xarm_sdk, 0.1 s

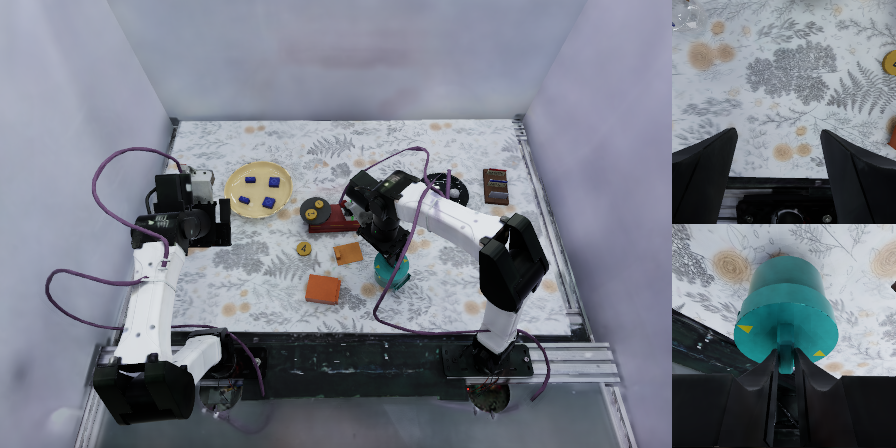R 217 -91 115, 1 2 -100, 68 -73 -1, 12. L 244 318 193, 57 0 -82, 0 -100 0, 68. Camera -174 26 968, 50 1 -87, -1 -100 -2
right.set_servo_cartesian([217.2, -91.1, 114.6, -179.6, -1.1, 43.2])
right.set_gripper_position(107)
left.set_servo_cartesian([244.0, 317.8, 193.2, 179.8, -34.5, -0.1])
left.set_gripper_position(630)

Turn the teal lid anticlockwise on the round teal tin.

right.set_servo_cartesian([204.8, -104.3, 131.0, -180.2, -1.1, 69.7])
right.set_gripper_position(0)
left.set_servo_cartesian([244.1, 317.8, 193.3, 179.8, -34.6, -0.1])
left.set_gripper_position(639)
